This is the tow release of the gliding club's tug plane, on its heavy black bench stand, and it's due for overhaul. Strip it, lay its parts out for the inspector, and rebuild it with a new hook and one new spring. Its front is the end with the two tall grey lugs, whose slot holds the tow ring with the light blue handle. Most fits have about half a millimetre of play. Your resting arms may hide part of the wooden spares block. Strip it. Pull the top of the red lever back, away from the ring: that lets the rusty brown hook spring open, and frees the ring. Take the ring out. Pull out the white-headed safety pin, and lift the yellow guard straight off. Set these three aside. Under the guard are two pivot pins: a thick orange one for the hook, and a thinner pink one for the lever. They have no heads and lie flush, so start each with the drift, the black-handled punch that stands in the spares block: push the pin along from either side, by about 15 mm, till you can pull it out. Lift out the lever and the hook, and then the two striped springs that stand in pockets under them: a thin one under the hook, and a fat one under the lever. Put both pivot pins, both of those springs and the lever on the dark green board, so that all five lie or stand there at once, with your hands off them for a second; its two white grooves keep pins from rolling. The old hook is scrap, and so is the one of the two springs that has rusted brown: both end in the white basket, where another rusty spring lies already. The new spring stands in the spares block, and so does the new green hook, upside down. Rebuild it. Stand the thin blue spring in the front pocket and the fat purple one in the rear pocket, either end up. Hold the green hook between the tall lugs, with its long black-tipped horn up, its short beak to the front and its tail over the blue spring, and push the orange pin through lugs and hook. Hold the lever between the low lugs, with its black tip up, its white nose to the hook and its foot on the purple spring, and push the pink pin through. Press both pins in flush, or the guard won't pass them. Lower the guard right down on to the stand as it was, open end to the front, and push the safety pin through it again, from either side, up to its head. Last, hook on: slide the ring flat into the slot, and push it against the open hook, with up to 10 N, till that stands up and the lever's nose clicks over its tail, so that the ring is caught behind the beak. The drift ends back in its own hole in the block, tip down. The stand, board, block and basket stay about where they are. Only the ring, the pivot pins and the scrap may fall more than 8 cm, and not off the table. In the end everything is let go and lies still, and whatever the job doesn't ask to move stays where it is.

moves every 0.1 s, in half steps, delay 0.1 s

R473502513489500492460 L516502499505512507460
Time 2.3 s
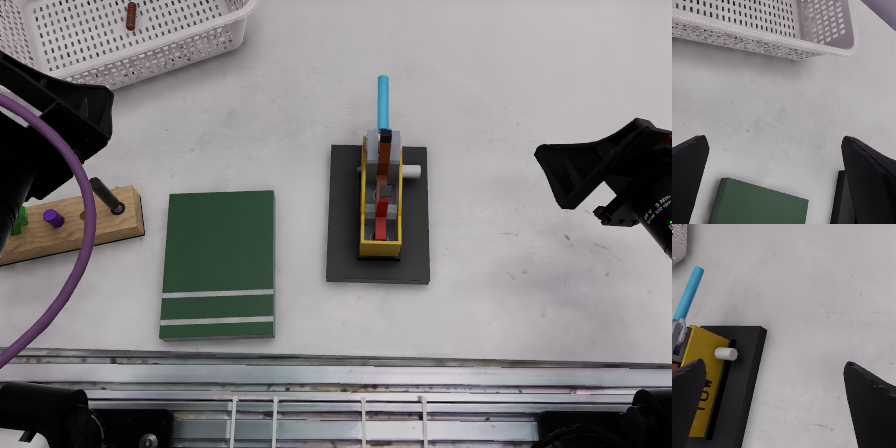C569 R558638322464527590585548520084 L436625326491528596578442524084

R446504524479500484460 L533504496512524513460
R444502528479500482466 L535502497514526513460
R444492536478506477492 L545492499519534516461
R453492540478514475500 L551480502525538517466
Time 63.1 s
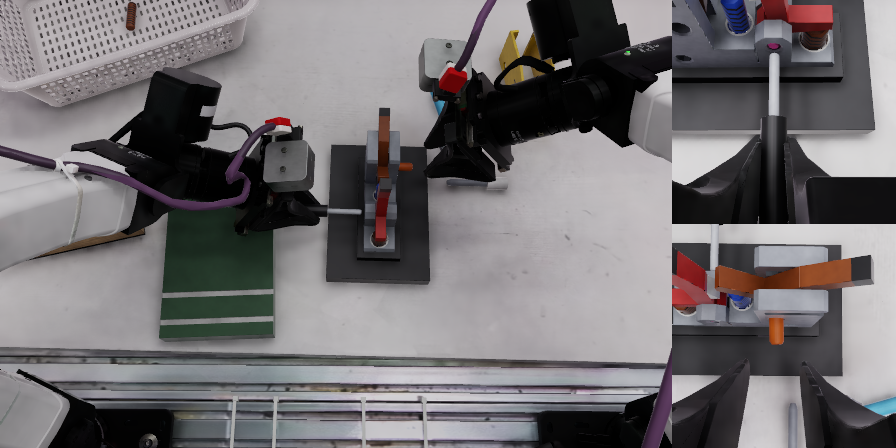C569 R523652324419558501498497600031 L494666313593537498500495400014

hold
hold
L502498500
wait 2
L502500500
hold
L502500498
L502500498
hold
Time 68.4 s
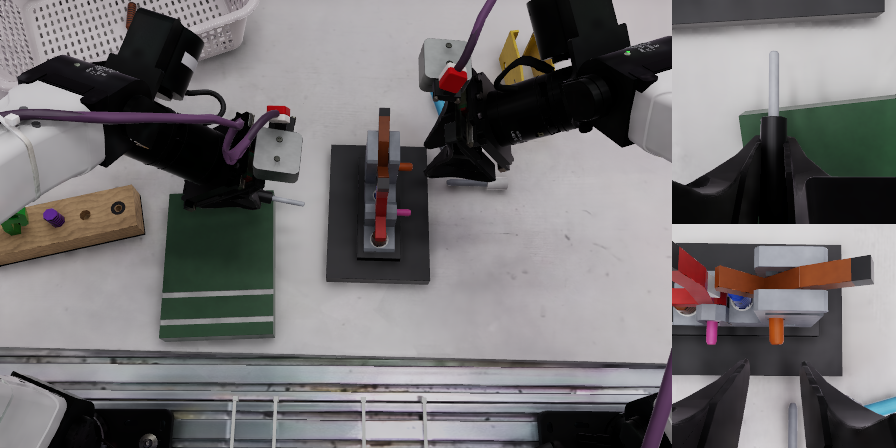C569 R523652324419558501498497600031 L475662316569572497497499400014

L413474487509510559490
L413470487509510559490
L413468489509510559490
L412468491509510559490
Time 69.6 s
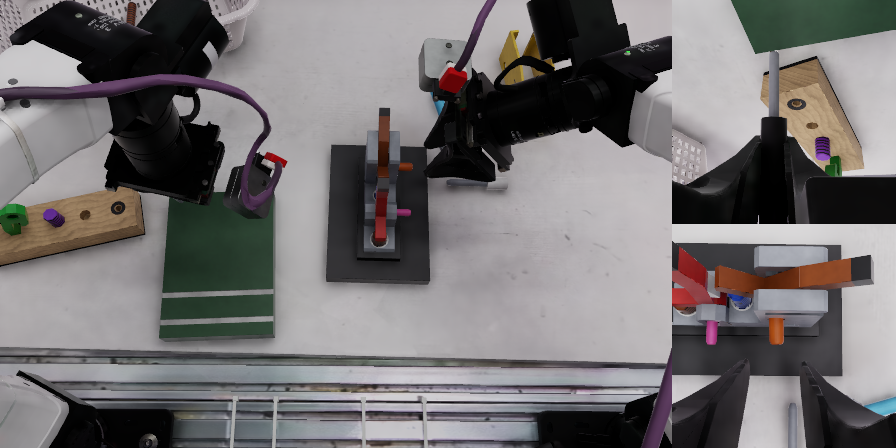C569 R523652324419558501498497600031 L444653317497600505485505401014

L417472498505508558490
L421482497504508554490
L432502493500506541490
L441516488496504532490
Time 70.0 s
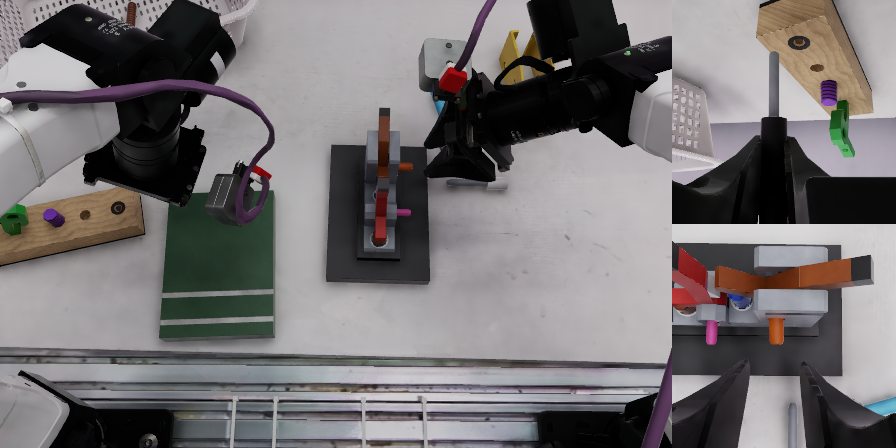C569 R523652324419558501498497600031 L435649318475596511481506402014

L455520491495504524490
L466518497499504516490
L470518496498504512490
L472520496498502510490
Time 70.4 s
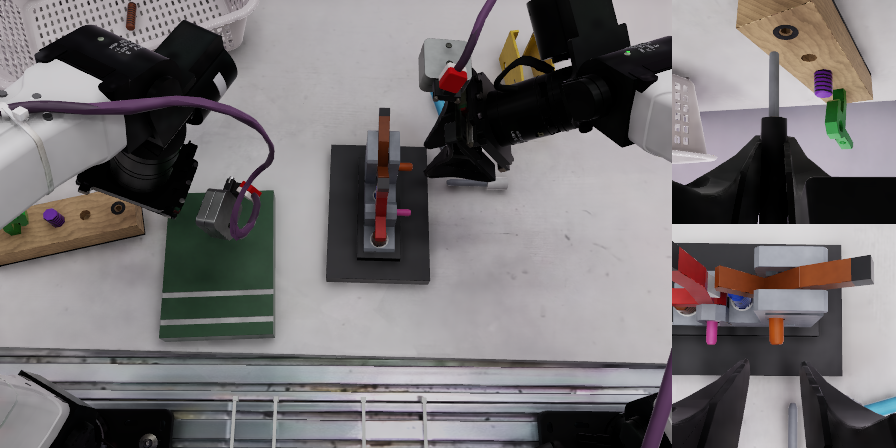C569 R523652324419558501498497600031 L432652317468594511479504402014

L473518495498502510490
L473520495496502509490
L473516495496502509490
L475510495496502509490
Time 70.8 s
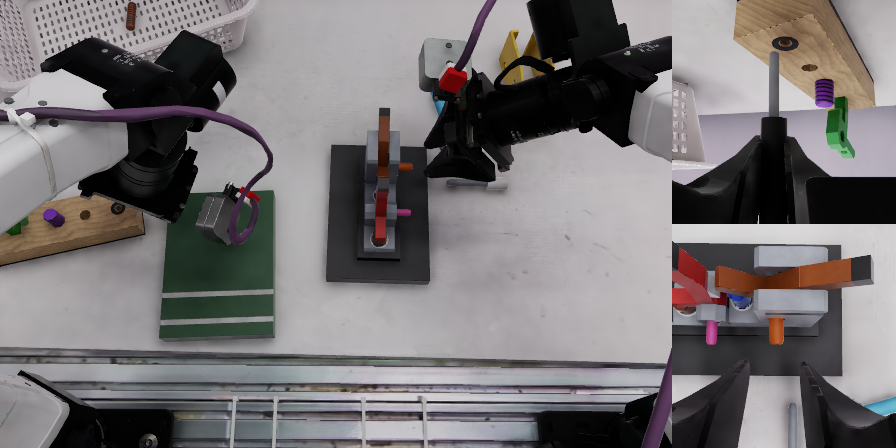C569 R523652324419558501498497600031 L431655317467594511479504402014

L477506493496502509490
L477504491496502509490
L477504491494500509490
L476504489494500509490
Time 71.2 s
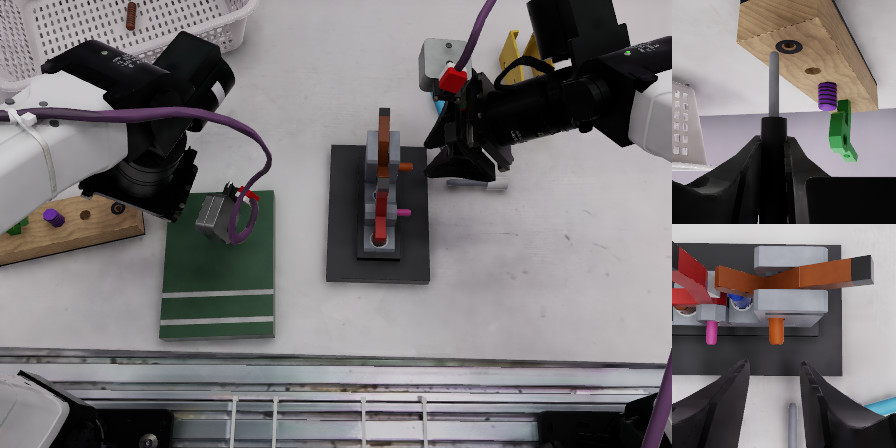C569 R523652324419558501498497600031 L431655318467594512479505402014

L479502492495500507490
L485500493497502505490
L493498495
L497498495
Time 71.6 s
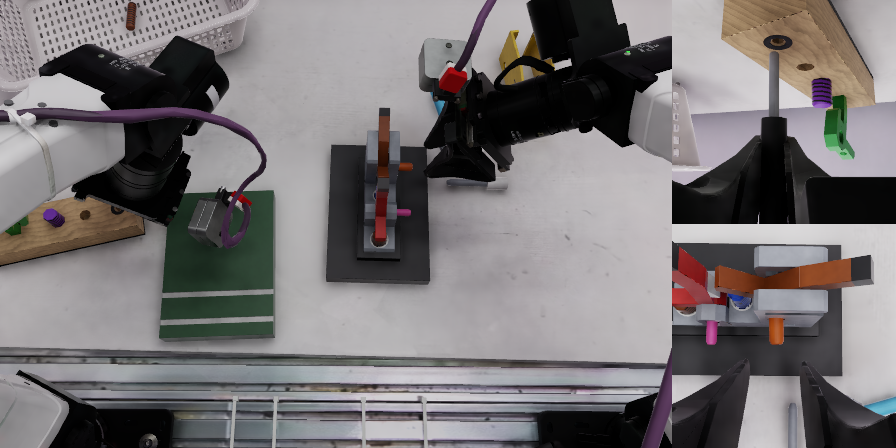C569 R523652324419558501498497600031 L428656317465593510479503402014

L498496498
L500496498
L500496498
L500496498
L500496498
L500496498
L500496498
hold
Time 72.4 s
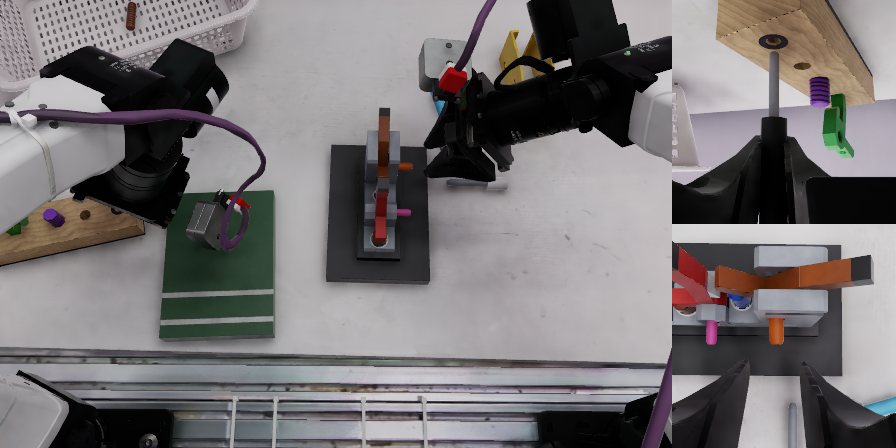C569 R523652324419558501498497600031 L428656317464593510478502402014

hold
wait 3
R486510499 L504506501
R475520501498500502500 L505510503498500502490
R473522501 L505510503
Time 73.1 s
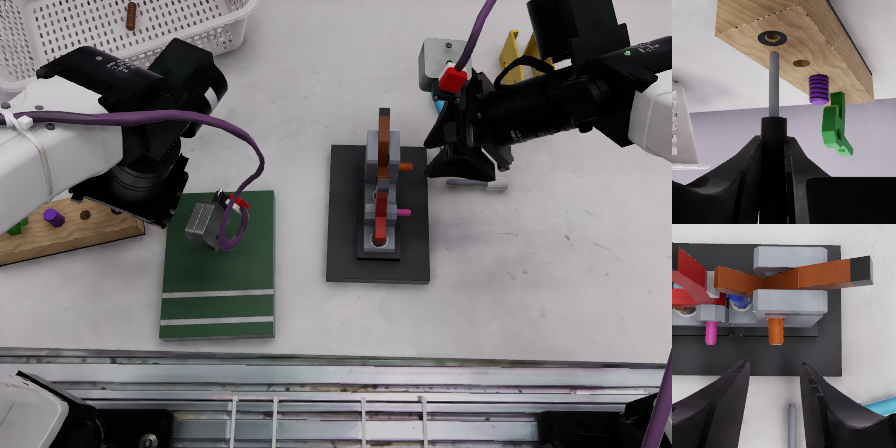C569 R522652324419558501498496600031 L428656317464593510478502402014

R472528498 L504510503
R476526497 L504510503
R478526496 L504512503
R487526493 L504512503
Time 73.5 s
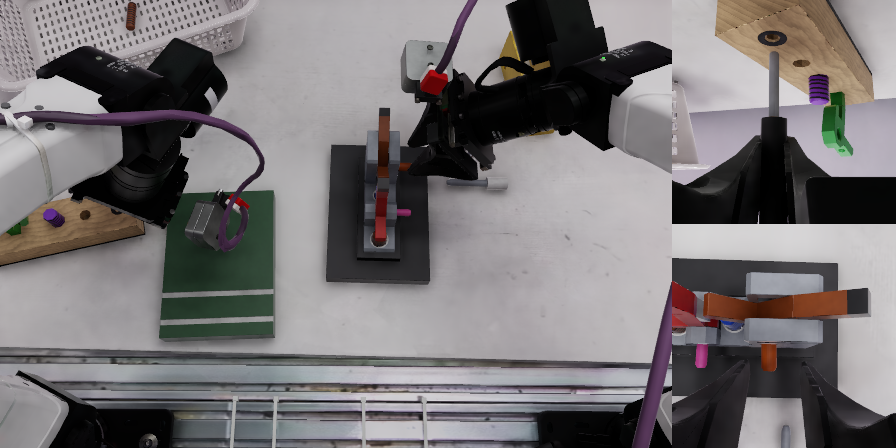C569 R518654325418557500497495600031 L428656317464593510478502402014

R493524493494504499500 L504512503
R499520494494504499500 L504512503
R500518492495502497500 L504510503
R500516490 L504506503
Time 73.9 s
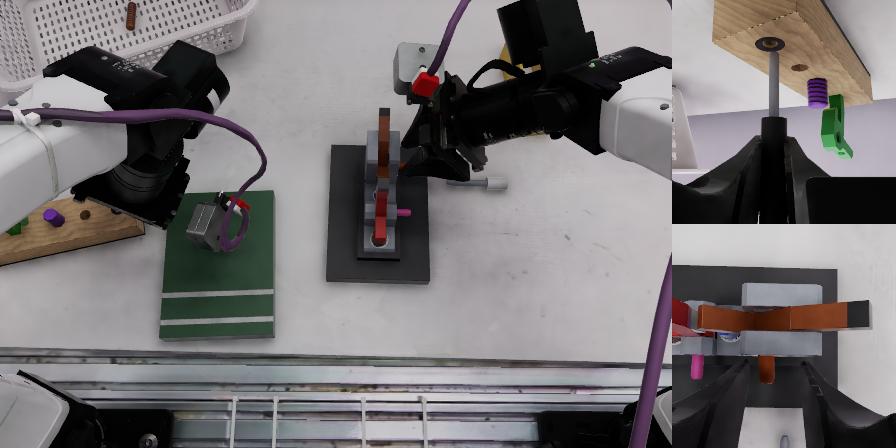C569 R517655326418557501497495600031 L428657316463593509478500402014

R500516490495502497500 L504504503
R500514490 L504502503
R502512492 L502502502
R500504498 L500502500
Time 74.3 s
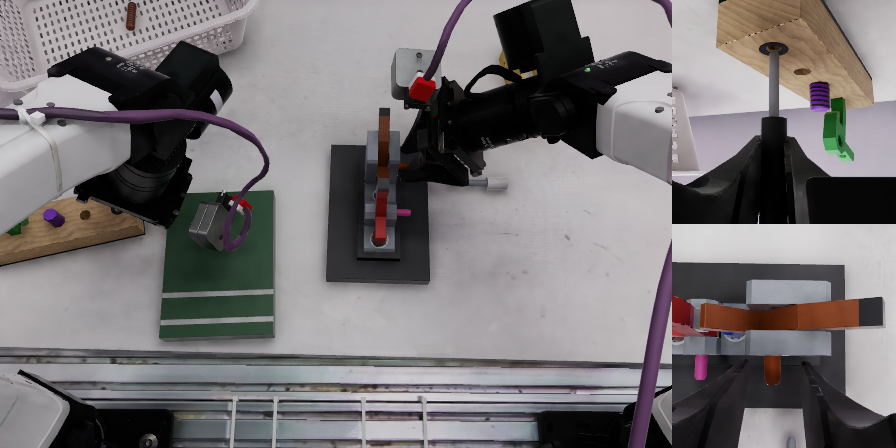C569 R517656324418558500498497600031 L428657317463593509478501402014

L498504500
hold
hold
L500502500
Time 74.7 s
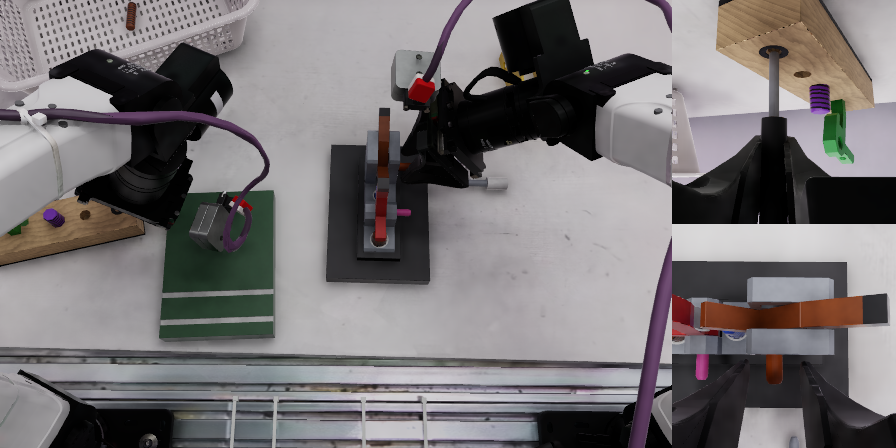C569 R517657324419558500499498600031 L428658317463593509478501402014

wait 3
L500502500
hold
hold
L500502500
hold
hold
L500502500
L500506500
L500508500
L500510500
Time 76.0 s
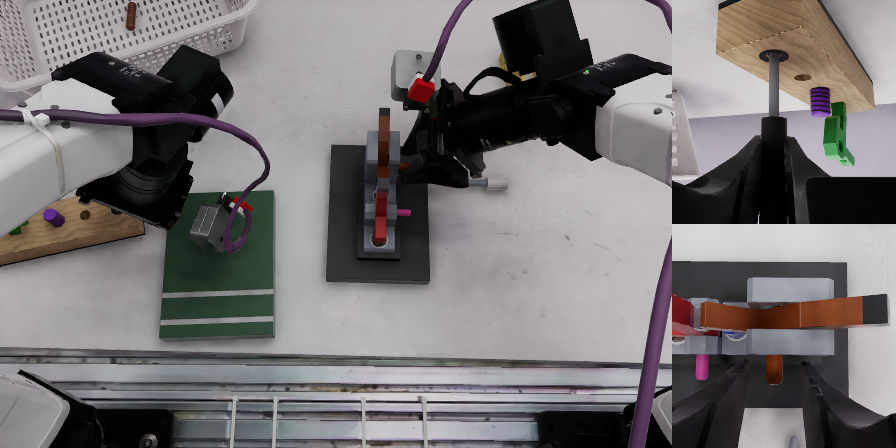C569 R517657324419558500499498600031 L428659317463592509478501402014

L502510500
L502506500
L502504500
hold
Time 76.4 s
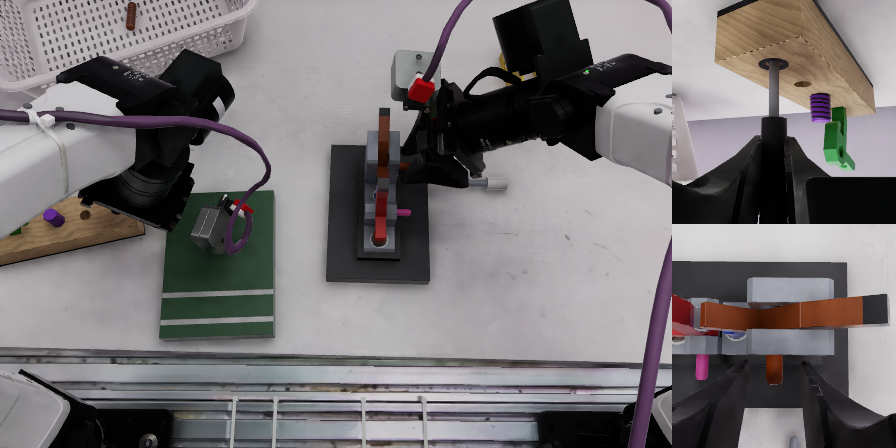C569 R517657324419558500499498600031 L428660317463592509478501402014

hold
R500500500500500500469 L502510498
R500500500500500500469 L502518498
R500500500500500500482 L502524498
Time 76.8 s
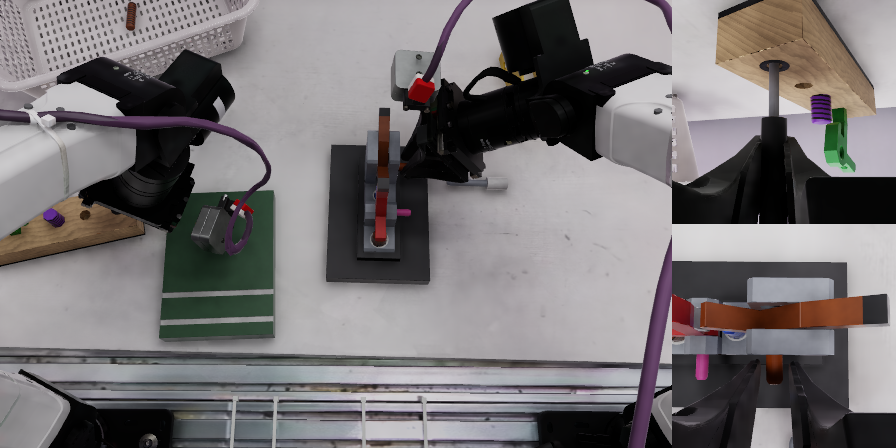C569 R517657324419558500499498600014 L428660317463592509478501402014

R500500500500500500492 L502526500
R500500500500500500492 L502518500
R500500500500500500492 L502510500
R514500501 L502502500
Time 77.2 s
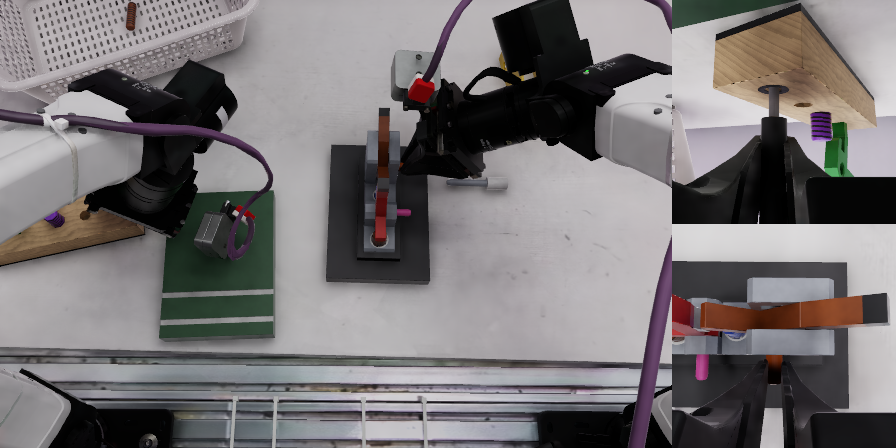C569 R517657324419558500498498600009 L428664317463592509478501402014

R528500502
R540500502 L502500500500500498525
R547500497 L502500500500500498525
R552494494 L502500500500500498523
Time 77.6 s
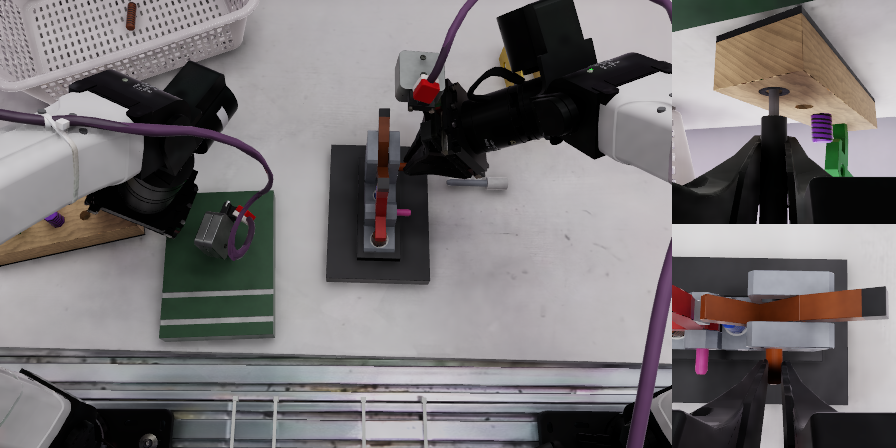C569 R518657324418558499498498600009 L428664317463592509478501402026

R553490490
R540482465
R522472439
R501468413 L502478498
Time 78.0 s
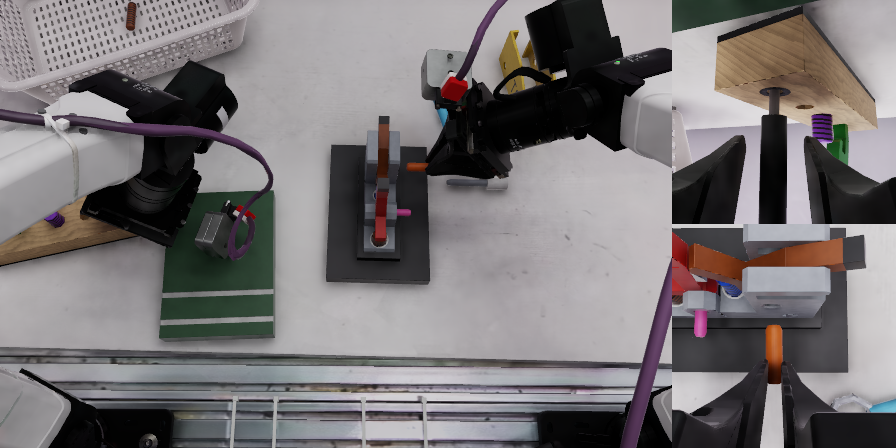C569 R524657323419558500499499600009 L428664317463592509478501402038

R486472405 L500454498
R478482406498498500492 L500434498
R472488415 L502414502503498496500
R471490423 L502404502505494495500
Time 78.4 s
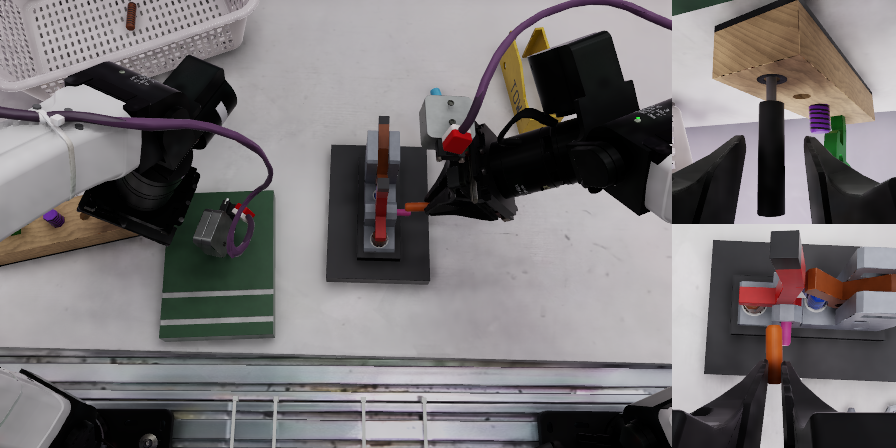C569 R522653308418558497495497600009 L428661317463593509478500402038

R466488424500506500492 L498404498503492495500
R477488453502508500492 L495428493501492496500
R469486461502510500492 L496428489501486494500
R460488464500510500492 L498422489504482491500
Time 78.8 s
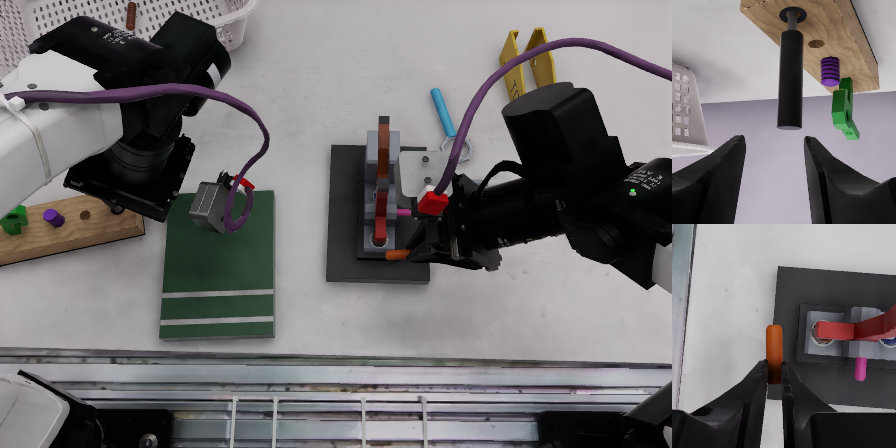C569 R516652296419558495492497600009 L430650319465593510480503402038

R449492447500510500492 L501408496507476485500
R437488449500508502492 L502412498510472482500
R430484464502512502492 L502424492508468481500
R425484479504514503492 L504436491506468481500
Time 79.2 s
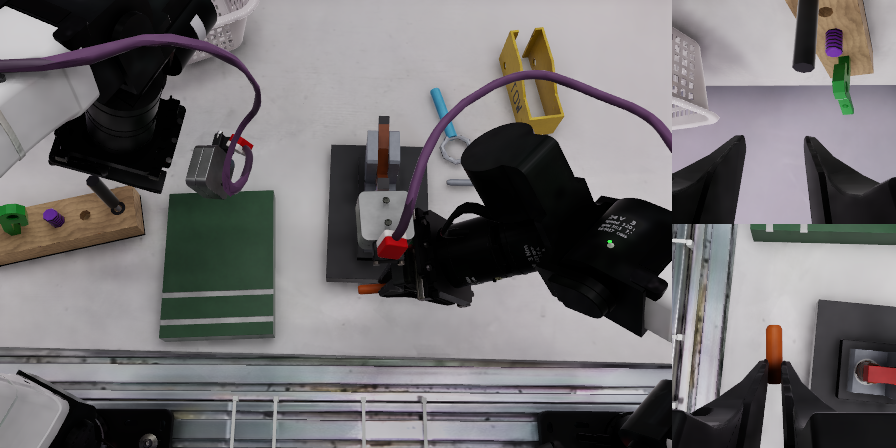C569 R508651285420559492489499599009 L431639320472595513490510401038

R416486493504514503492 L506454491504468480500
R406482510505514505492 L507468495504466480500
R396470522506514509492 L507480497504466480500
R392468531508512512492 L510484500506466479500
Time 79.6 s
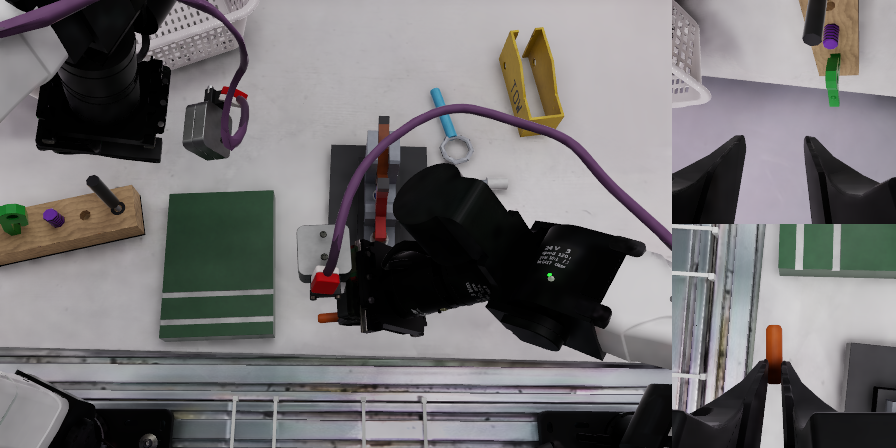C569 R497654279422563491489501599009 L433632320478597514505515401038

R391472533507510514492 L512486502509466477500
R391476537507510514492 L513486505509466475500
R394488540506508511492 L513490509511466476500
R396494540506508511492 L514492511511466476500
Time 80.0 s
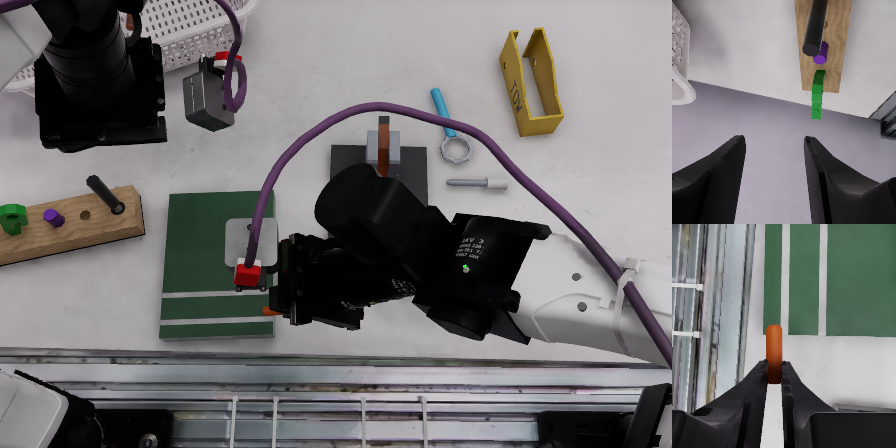C569 R483655281422563492491501600009 L434631321486598514521517404038

R400498541508506512492 L516494513511466476500
R406510540507506514492 L521494518516464473500
R411518537507506514492 L524496523518460471500
R428510535507506514492 L522496525517466475500
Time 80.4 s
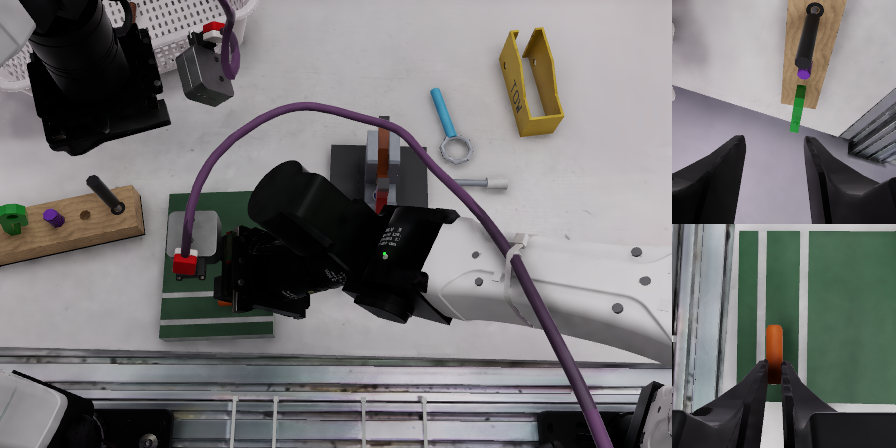C569 R470661285423563493491500600009 L436631320493599515537517408038

R441514529507506514492 L523496527520462471500
R450512527507504514492 L523498527520460469500
R458498524507504516492 L518496524518468473500
R465488522506504513492 L520500522520464471500
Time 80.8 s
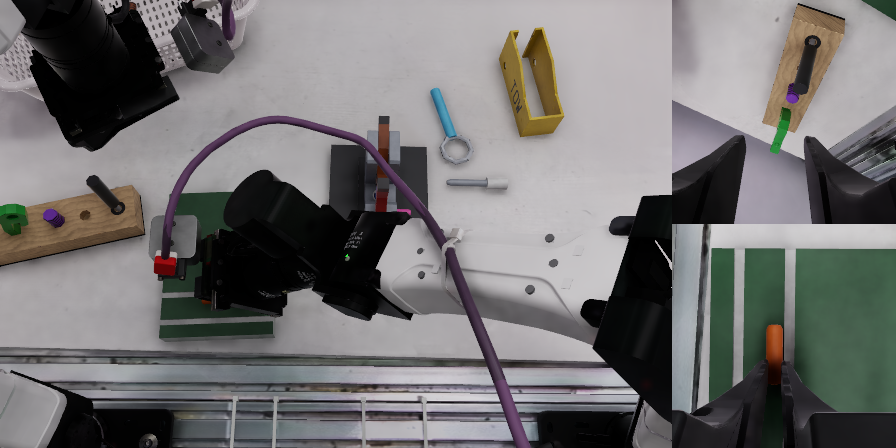C569 R464668287422562493491500600009 L439632323500598520553517417038

R481488515504504509492 L522500521520462469500
R485488515505506507492 L524500521523456466500
R487488516505506505492 L526496525528452463500
R487488516505506505492 L527494530530452461500
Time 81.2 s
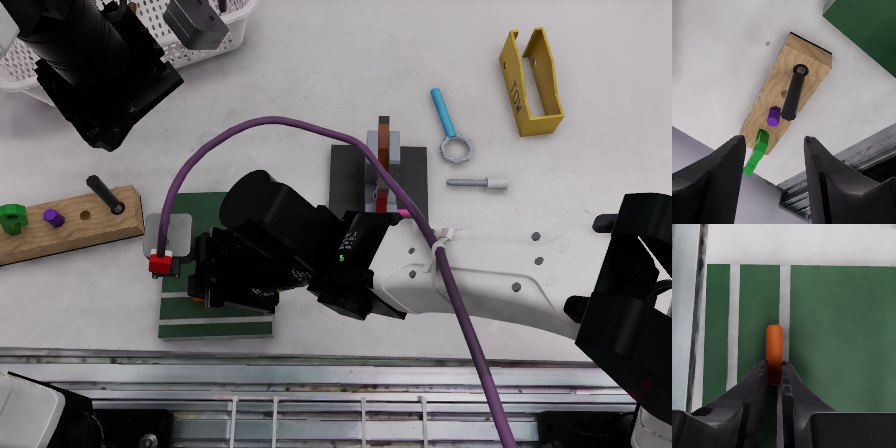C569 R462668288421560493491499600009 L441635324506597525568515428038

R489488514503504505492 L528494532530450461500
R489488512503504505492 L524488531527464469500
R491490513503504505492 L524486533524466470500
R494490511503502505492 L522486533524468472500
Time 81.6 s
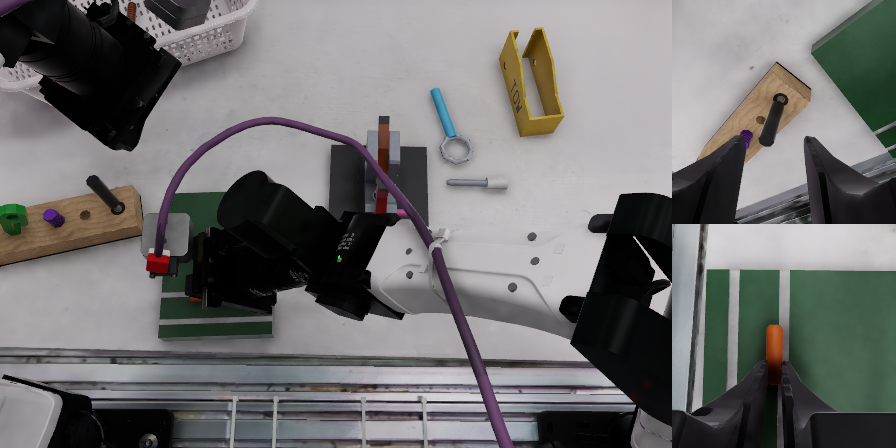C569 R461668288420560494491499600009 L444638326512593535583510445038

R494490511503502505492 L518486530524468472500
R495490507 L519486528524468472500
R498494498 L518484530526466471500
R503500495 L520482533526466473500
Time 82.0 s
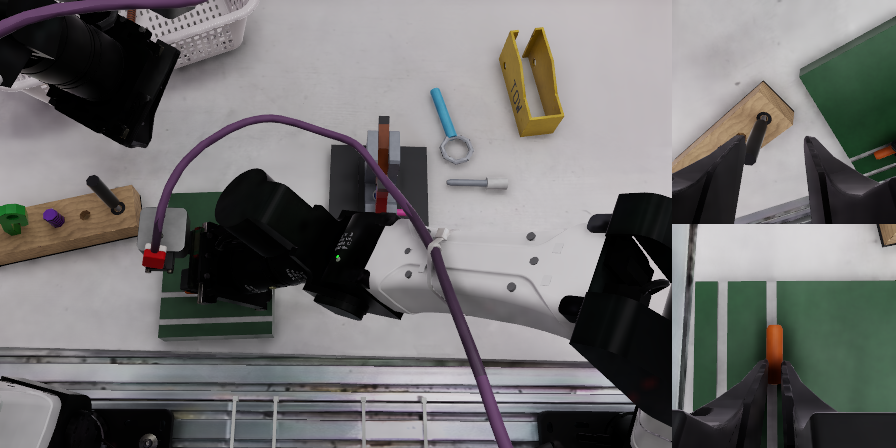C569 R460667290419558497494496600009 L446639327515590541590504458038

R505502495 L515480529523474478500
R503502495 L511476529520484484500
R503502495 L507476524517492487500
R503502495 L506476522514494491500
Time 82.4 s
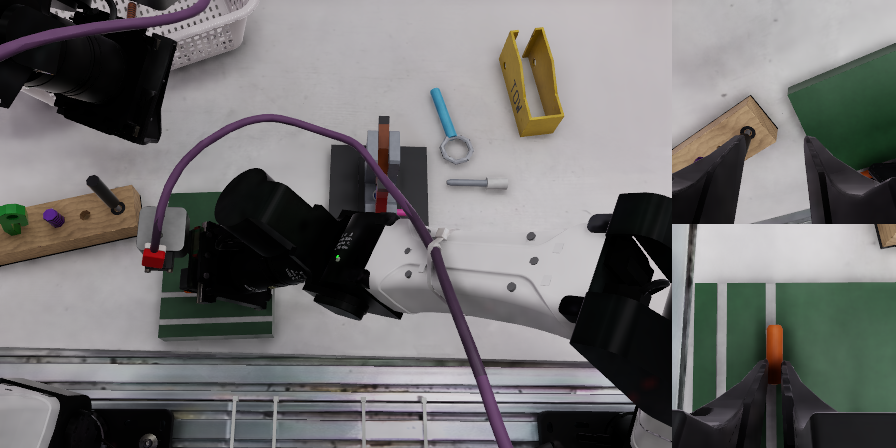C569 R460667290419558497494496600009 L448640329516587547595500468038

R503502495 L505476517514496493500
R503502495 L503476517514496493500
R505502497 L503478515511498494500
R505502497 L502484511509500496500
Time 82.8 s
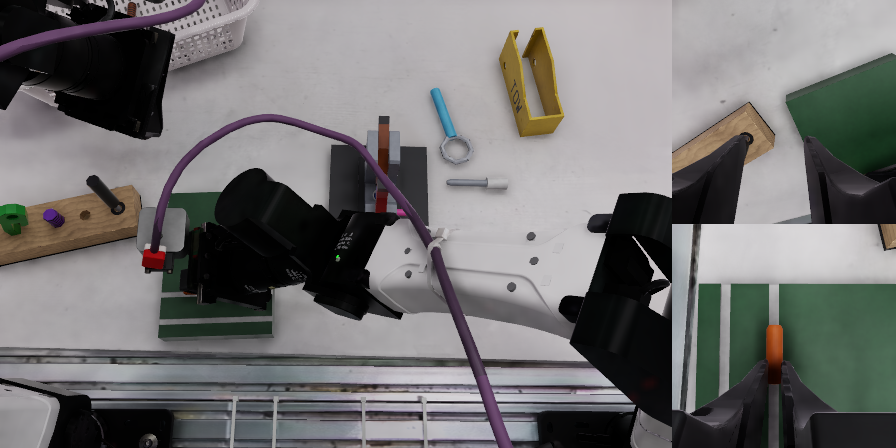C569 R460667289419558496493497600009 L449639330517585550595499470038

R504504499 L503492507
R504504499 L501498504
R504502499
R504504499
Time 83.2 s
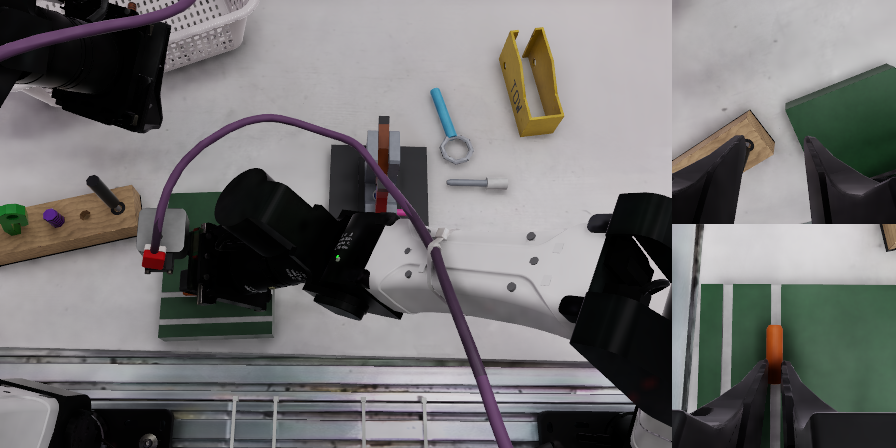C569 R460667289418558495492497600009 L449637331519583553595498470038

R504504499
R504502501
R504502501
R504502501
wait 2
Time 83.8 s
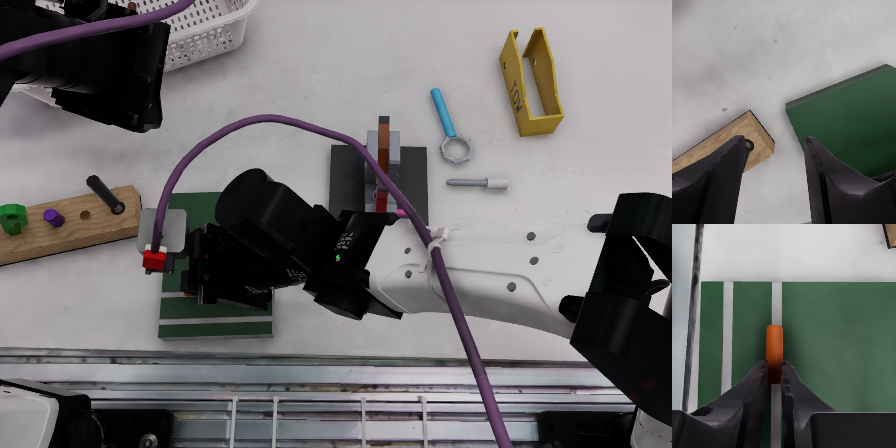C569 R460667289419558495493498600009 L449637331519583553595498470038

hold
R505506503
R507512505500502500492
R507512504
R504510501
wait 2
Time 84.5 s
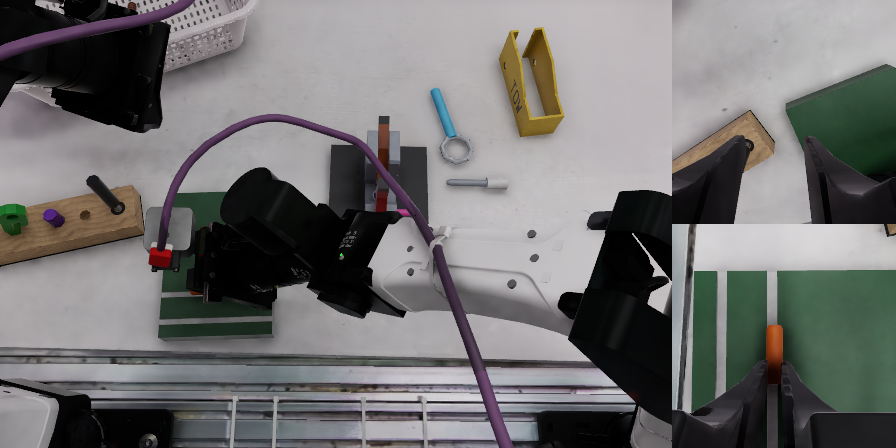C569 R461668290419559496493498600009 L449637331519583553595498470038

R498504500502500502518
R498504502502502502518
R498502500502502500517
hold
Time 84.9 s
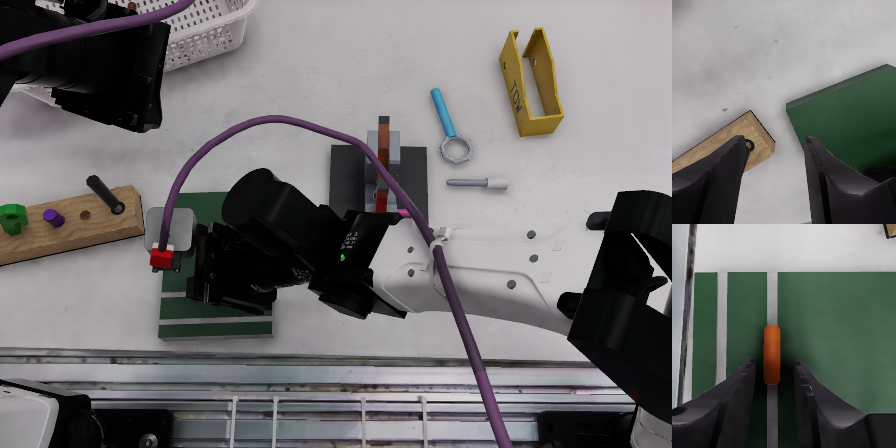C569 R461668290419558496493498600025 L449637331519583553595498470038

hold
hold
hold
L530502502498496500489
L560502506498492500489
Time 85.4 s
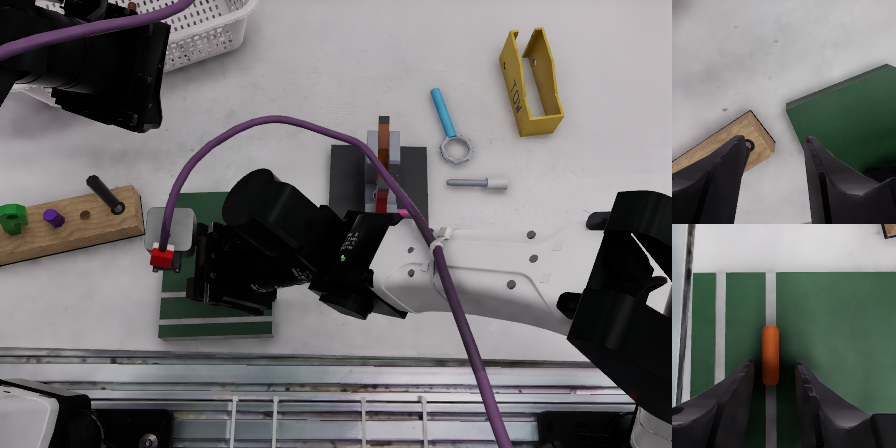C569 R461668290419558496494497600026 L449637331519583553595498470037

L584504509496486499492
L574506507496486501500
L568504507498480502500
L566504509498476502500
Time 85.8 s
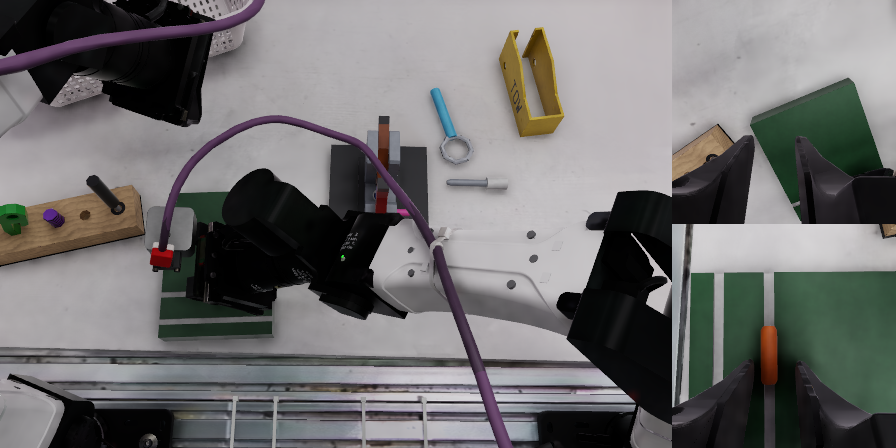C569 R461668290419558497494497600026 L461638332520584551595496469028

L578502509498474502500
L564504507498478502500
R508486500 L560506506497476504500
R515472499 L560506506497474504500
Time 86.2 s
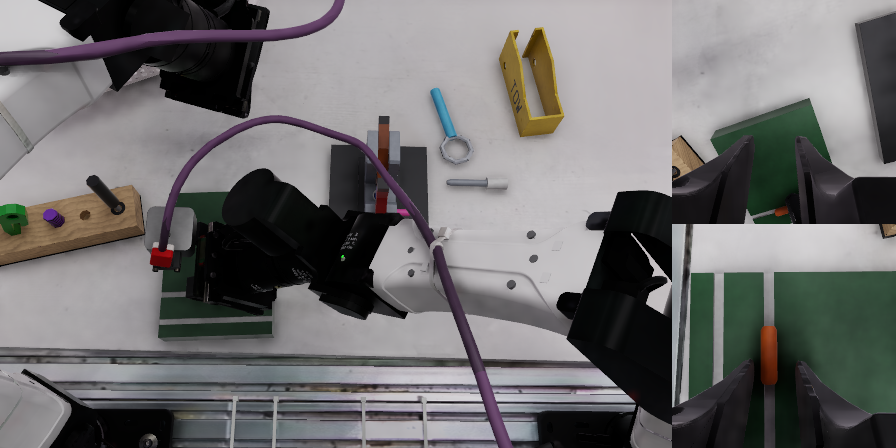C569 R461668290419558497494497600026 L473638334517584551597496475028

R521458498 L576502509497474504500
R519456496 L563506502497480504500
R528450491 L559508500497478505500
R541452488500496500500 L557508501497476505500
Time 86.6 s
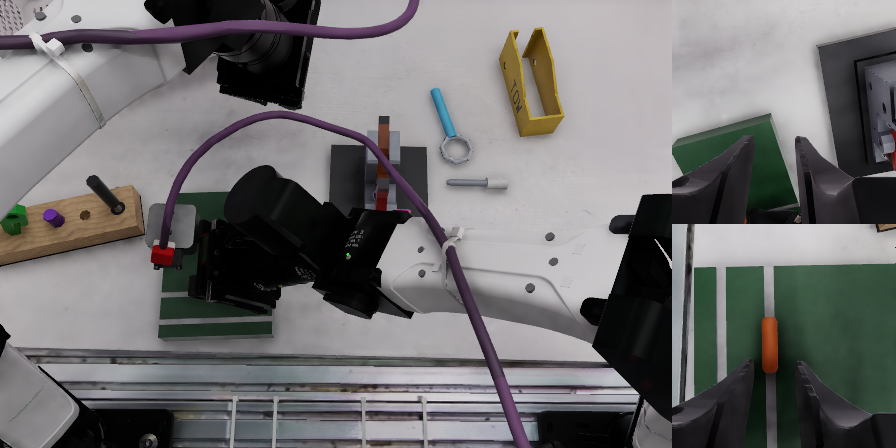C569 R463665290420559498495497600026 L486638336514585551598495482028

R554456486 L572502506497476505500
R545462491 L559508502497480505500
R555466489500496498500 L556514497496480507500
R569474483500494498500 L552514496496478507500
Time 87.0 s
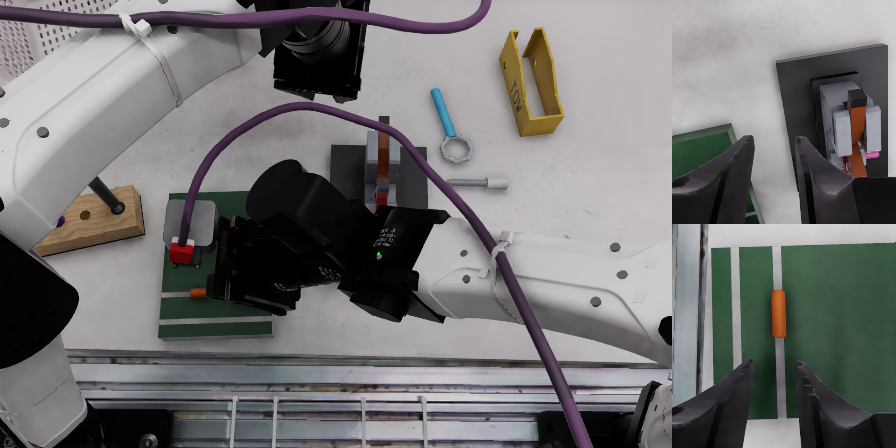C569 R469660289420560499496497600026 L498638338511585551599494488028

R586478476501494496500 L567508503496476507500
R592472480500494498500 L566522499496480507500
R589468481500492498500 L550536496496480509500
R587474481500492498500 L530544492494482511500
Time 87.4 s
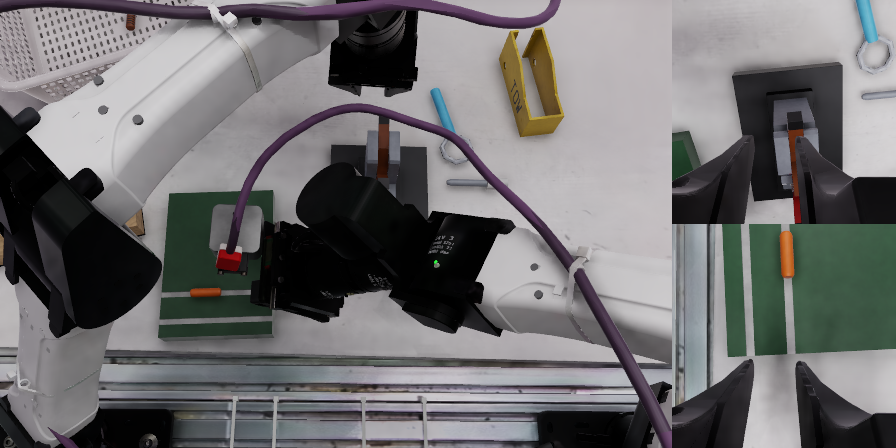C569 R481658287422562501498496600026 L510639340509586551600493494028

R591480483498490498500 L511528494498484510500
R595486486496490497500 L501514496500488508500
R598486491496490497500 L491506492502490509500
R568490487496488499500 L491500494503494507500
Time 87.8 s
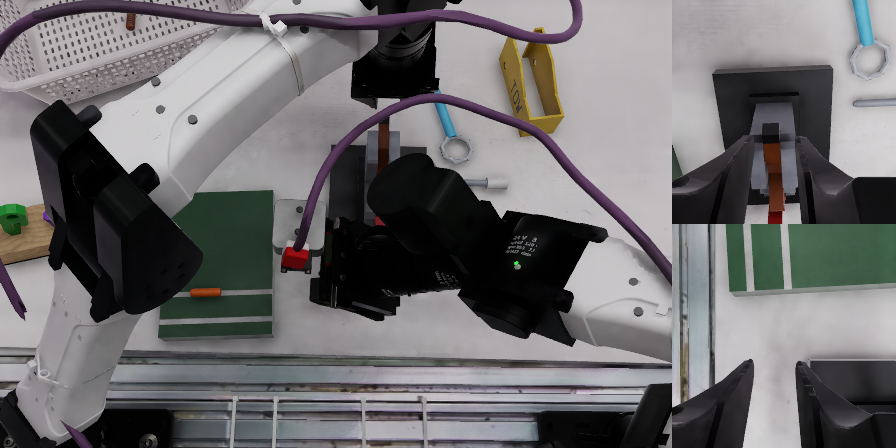C569 R495654287422563503499495600026 L514644340504587548600495499028

R565492492494488499500 L493500495503494507500
R567496499494486501500 L495500495503496507500
R584498511492488500500 L495500495503496505500
R563496500494488501500
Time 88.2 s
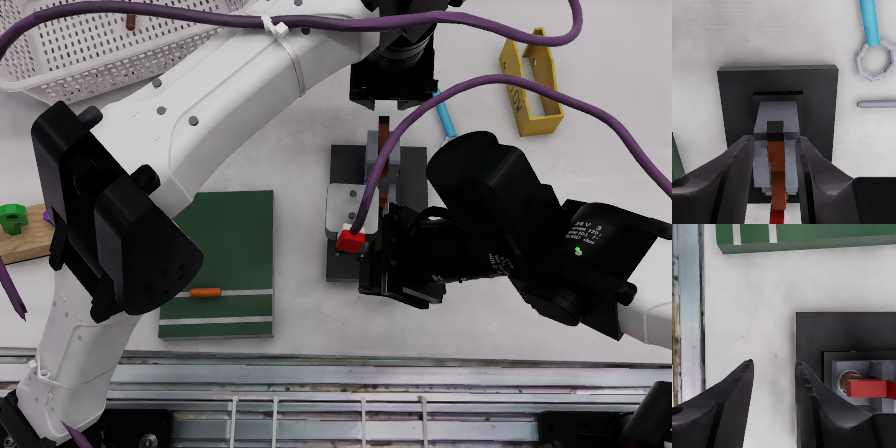C569 R506652291423563504501495600026 L513644340502587549600497501028

R553494502495484503500
R551496512493484505500
R560494528493486507500
R557492544494488509500
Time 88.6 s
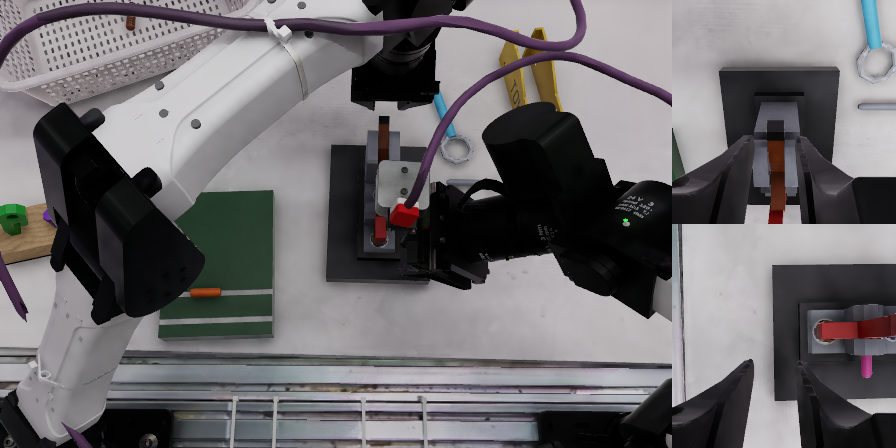C569 R517653296423564504502496600026 L513644340501587550600498502028

R535486538496484511500
R518480532499482514500
R509478524499484516500 L502494500
R503478515499486514500 L502492500
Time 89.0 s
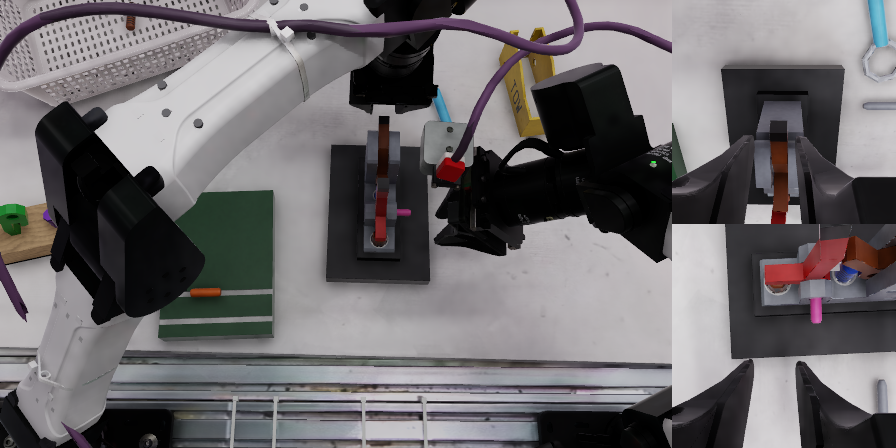C569 R525654305423564504503498600026 L513645339500587549600499502028

R497480514499486514500 L504492501
R492480511499488514500 L502492500
R491482513499490514500 L504492501
R491482513497490514500 L504492501
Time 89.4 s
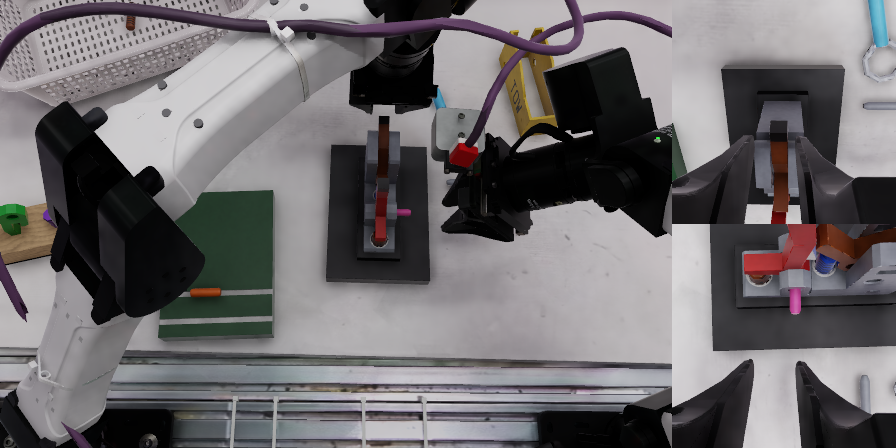C569 R527655308422563503502497600026 L513645339500587549600499502028

R489480514499492514500 L502492500
R489478516499492514500 L502494500
R489480512499492514500 L502492502
R488476510501492515500 L502494500
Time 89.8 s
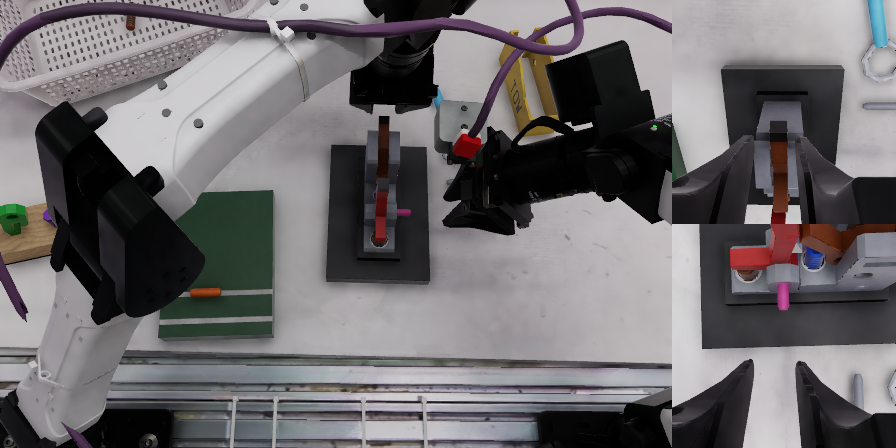C569 R528656310422563503502498600026 L513645339500587549600499502028

R487476506502492513500 L502494500
R485474503502492513500 L502494500
R485474503502492513500 L502494500
R485474501502492513500 L502494500
R485474501502492513500 L502494500
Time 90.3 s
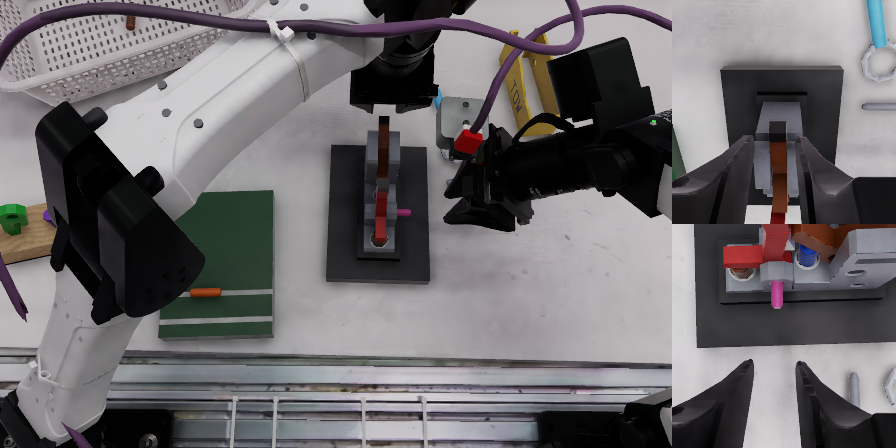C569 R528656311422562502502499600026 L513645339500587549600499502028

R488478500500492510500 L502494500
R492486498498494508500 L502494500
R497496495497496505500 L500496500
R500502492
